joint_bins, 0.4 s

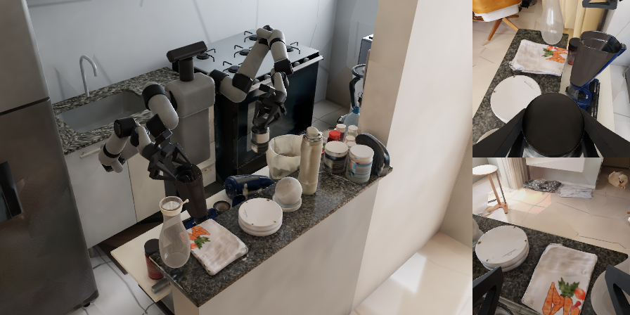R joints 15 52 76 -140 79 71 -25, 408 -345 401, 88 33 -33, 36 -93 1, 88. L joints 9 137 61 -128 123 13 -43, 420 -5 449, 16 -85 -50, -98 -18 -1, 46. Camera 1431 -1022 1284, -62 55 -56, 67 75 0

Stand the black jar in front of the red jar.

122 139 116 124 147 121 131 255 130 130 135 131 131 131 129 0
